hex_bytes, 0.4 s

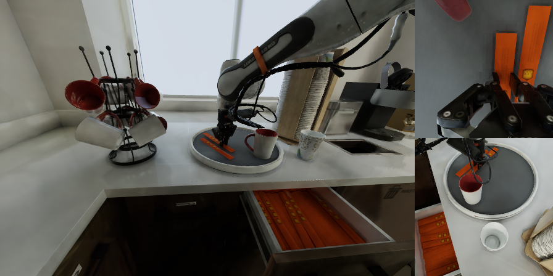R 86 294 582, -1 100 1, -81 0 -58, 20. Camera 336, 1 42 91, 100 -3 0

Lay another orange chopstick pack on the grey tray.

7FC8008058007FF7FEFFF
